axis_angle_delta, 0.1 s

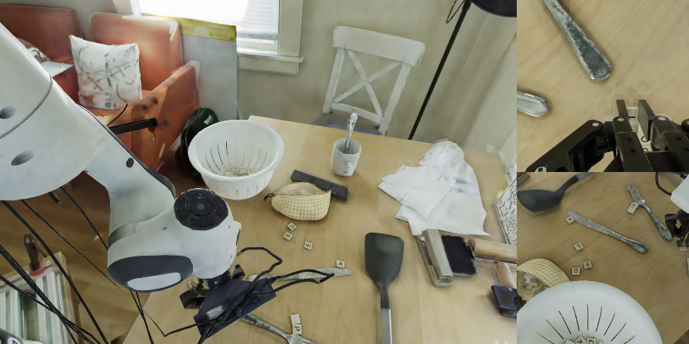R 382 -48 37, -1 10 -99, -100 -1 1, 17. Camera 322 -340 686, 37 62 -69, 86 -51 -1

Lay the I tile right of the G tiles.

position: -2.8 -0.4 -1.3; rotation: -0.19 -0.88 -0.44 0.4; gripper: 0.0
